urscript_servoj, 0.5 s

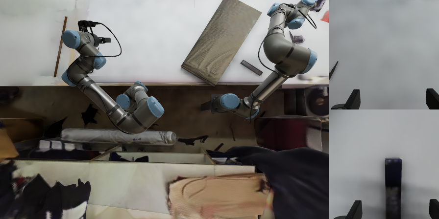R joints -116 -132 -74 -67 90 -36, 603 -833 58, 0 0 -100, 17 -98 0, 87. L joints -47 -55 -110 -85 72 40, 379 457 424, 47 -1 -88, -1 -100 0, 87. Camera -101 -12 1283, 4 8 -100, 0 -100 -8
servoj([-2.0164, -2.2956, -1.2868, -1.1641, 1.5697, -0.6216]) # right
rq_move(2) # right
servoj([-0.8165, -0.9551, -1.9151, -1.4827, 1.2622, 0.7002]) # left
rq_move(1) # left

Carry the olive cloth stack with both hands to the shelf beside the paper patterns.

servoj([-2.0167, -2.2395, -1.2320, -1.2703, 1.5697, -0.6219]) # right
rq_move(0) # right
servoj([-0.8113, -0.9430, -1.9128, -1.5003, 1.2598, 0.7035]) # left
